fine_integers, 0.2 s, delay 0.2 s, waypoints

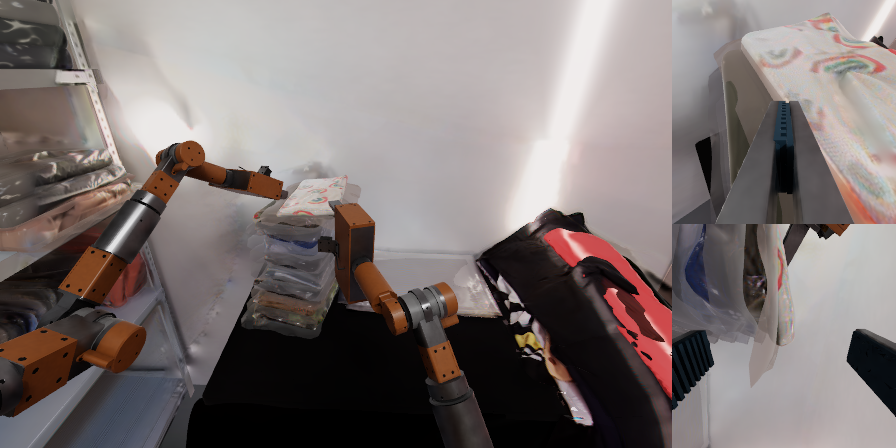R 660 1 335, 96 28 1, -1 0 100, 88. L 829 141 343, 65 -59 -48, -62 -77 12, 0. Base. Camera 49 -3 632, 90 0 -43, 0 -100 0
66008,118,33496,10575,14101,14160,8800,82922,14081,34337,22713,-7075,12822,0,0,0,0

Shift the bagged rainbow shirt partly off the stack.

65973,146,33566,10593,14096,14179,8800,82811,13762,33984,22730,-7064,12753,0,0,0,-1
